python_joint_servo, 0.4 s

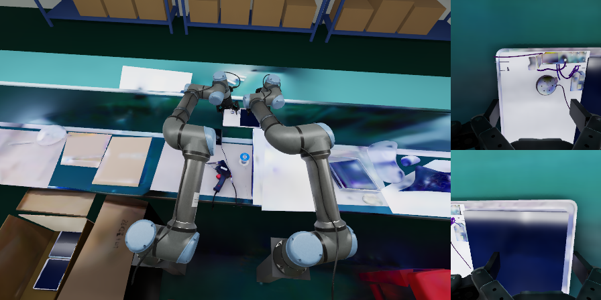R joints -75 -152 -45 -70 103 14, 852 -152 3, -1 23 -97, 1 -97 -23, 88. L joints -96 -156 -35 -76 77 -8, 851 11 6, 0 -23 -97, 1 -97 23, 87. Camera -186 -10 1079, 57 2 -82, 7 -100 2
right.servo_j([-1.305, -2.651, -0.785, -1.219, 1.795, 0.246])
right.gripper.move(0.088)
left.servo_j([-1.679, -2.730, -0.619, -1.334, 1.349, -0.145])
left.gripper.move(0.087)

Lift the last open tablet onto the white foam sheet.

right.servo_j([-1.303, -2.640, -0.779, -1.240, 1.797, 0.246])
left.servo_j([-1.681, -2.722, -0.609, -1.355, 1.347, -0.145])
left.gripper.move(0.088)
